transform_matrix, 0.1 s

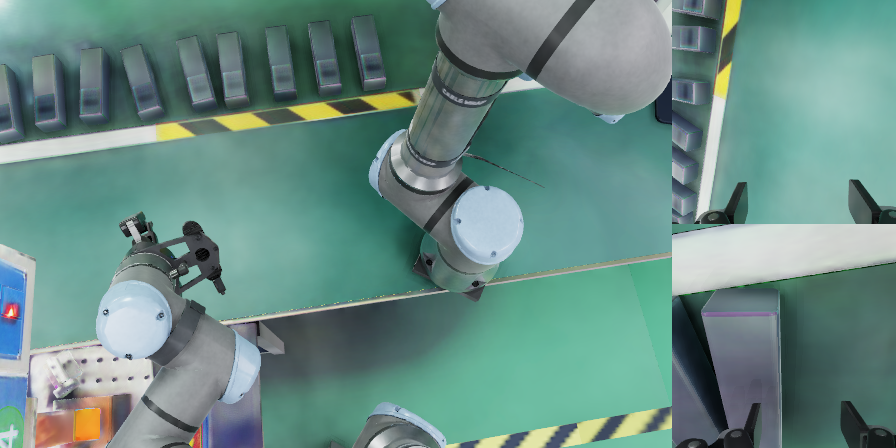R 77 -758 66, 19 -38 -91, 89 45 0, 57. L 457 0 205, 42 -33 -84, -66 52 -54, 70. Camera 107 63 1045, 12 -25 -96, -90 -44 0
right matrix: -0.408 0.893 0.190 0.077 0.808 0.450 -0.380 -0.758 -0.425 -0.002 -0.905 0.066; gripper: 0.057
left matrix: -0.620 -0.662 0.421 0.457 -0.785 0.523 -0.333 0.000 0.000 -0.536 -0.844 0.205; gripper: 0.070

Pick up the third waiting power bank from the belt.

right matrix: -0.402 0.897 0.182 0.043 0.813 0.441 -0.379 -0.779 -0.420 -0.004 -0.907 0.060
left matrix: -0.620 -0.662 0.421 0.457 -0.785 0.523 -0.332 0.000 0.000 -0.536 -0.844 0.205
